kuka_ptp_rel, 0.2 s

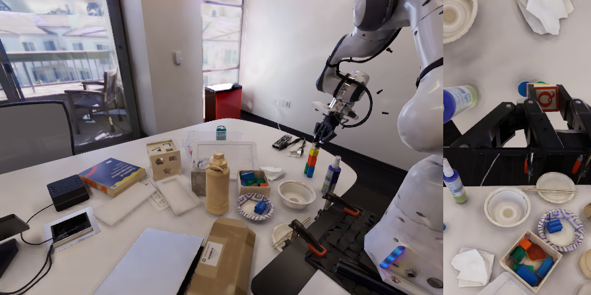R joints -35 40 -18 -106 42 130 41, 420 -425 183, 20 31 -93, 83 -55 -1, 27. Camera 38 530 647, 65 -59 -48, -66 -75 2

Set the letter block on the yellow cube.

PTP_REL {A1 0.03, A2 0.01, A3 -0.06, A4 -0.01, A5 0.04, A6 -0.01, A7 -0.03}
GRIP(0.0)
